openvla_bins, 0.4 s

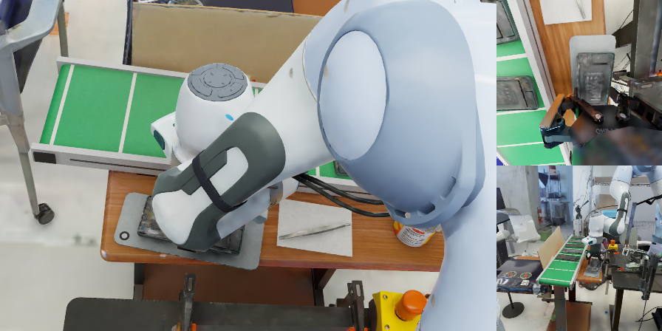R -89 95 979, -15 56 81, -14 80 -58, 75. Camera 893, 15 -55 -82

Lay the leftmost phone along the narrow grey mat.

127 132 133 128 127 128 180
